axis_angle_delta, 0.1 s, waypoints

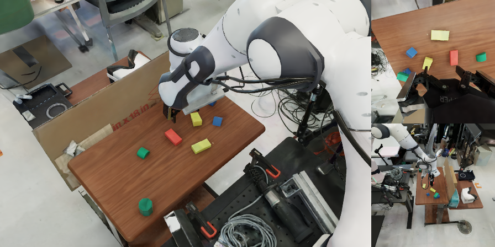R 613 -52 69, 2 -1 -100, 12 99 -1, 88. Camera 52 404 972, 47 -38 -79, -63 -77 0

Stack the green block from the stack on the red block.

position: 0.5 -2.6 1.2; rotation: 0.09 0.16 -0.98 6.2; gripper: 8.8
